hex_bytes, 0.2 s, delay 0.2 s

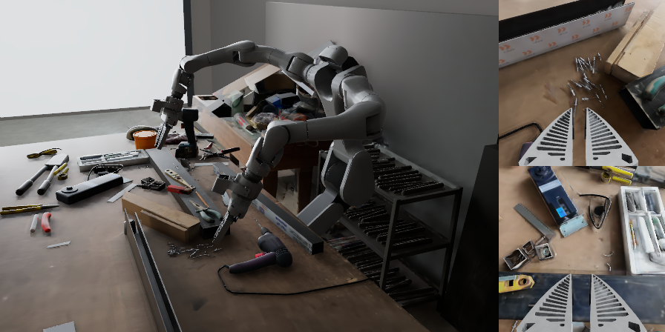R -425 688 2169, -36 92 -16, -42 0 91, 30. L -102 757 1395, -46 89 3, 6 0 100, 21. Camera 822, 0 34 94, 100 0 0

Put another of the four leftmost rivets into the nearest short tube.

800800800800800800BF47DA7D080781B7E9813D0D
